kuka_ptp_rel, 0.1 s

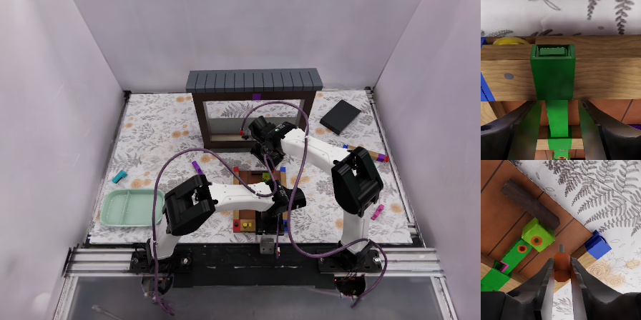R joints 40 110 85 -48 4 -5, 317 -65 77, 28 13 -95, 68 -72 10, 15. L joints -72 117 84 -58 2 109, 146 -50 21, -4 2 -100, 1 100 2, 35. Camera -179 23 949, 51 2 -86, 0 -100 -2

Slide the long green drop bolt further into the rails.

R: GRIP(0.0)
L: PTP_REL {A1 0.05, A2 0.06, A3 0.09, A4 -0.13, A5 0.09, A6 0.06}
L: GRIP(35.7)
